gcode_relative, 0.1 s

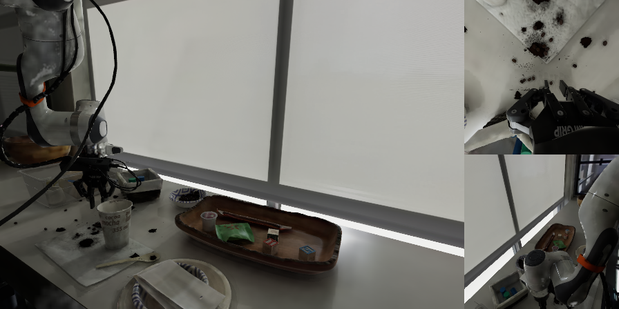R 467 334 39, -1 -2 -100, -60 80 0, 32. Camera -5 -461 419, 84 49 -23, 51 -86 3

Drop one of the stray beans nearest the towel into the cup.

G91 G1 X0.0 Y0.1 Z-2.9 A0.0 B0.0 C0.0 S32.0
